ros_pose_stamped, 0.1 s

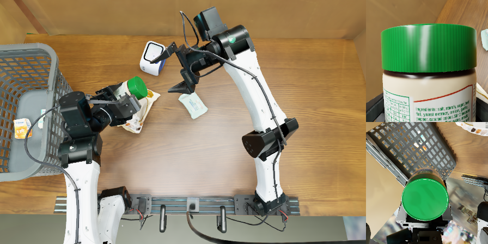R 354 99 334, -18 86 -49, -59 -49 -64, 91. L 317 216 282, 80 -40 -44, -59 -49 -64, 67. Camera 11 48 914, 33 -1 -94, 1 -100 1
right_pose: {position: {x: 0.3535, y: 0.0989, z: 0.3340}, orientation: {x: -0.830, y: 0.231, z: 0.231, w: 0.451}}
right_gripper: {position: 0.0912}
left_pose: {position: {x: 0.3169, y: 0.2158, z: 0.2818}, orientation: {x: -0.685, y: 0.499, z: -0.523, w: 0.087}}
left_gripper: {position: 0.0666}

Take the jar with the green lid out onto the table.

right_pose: {position: {x: 0.3415, y: 0.1297, z: 0.3254}, orientation: {x: -0.826, y: 0.226, z: 0.246, w: 0.455}}
right_gripper: {position: 0.0920}
left_pose: {position: {x: 0.3170, y: 0.2159, z: 0.2818}, orientation: {x: -0.685, y: 0.499, z: -0.523, w: 0.087}}
left_gripper: {position: 0.0608}
